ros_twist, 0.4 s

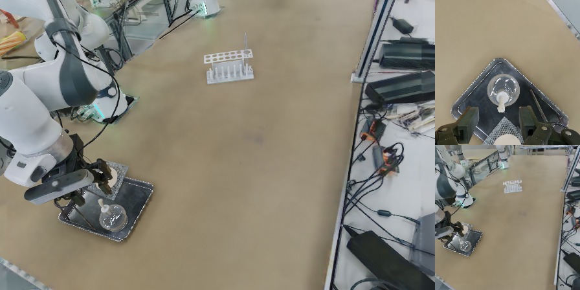R 383 -434 163, 1 0 -100, -67 -75 0, 53. Camera 883 -588 737, -34 56 -75, 91 41 -11

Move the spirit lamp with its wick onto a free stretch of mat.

twist: {linear: {x: -0.003, y: -0.003, z: -0.079}, angular: {x: 0.00, y: 0.00, z: 0.00}}
gripper: {position: 0.052}
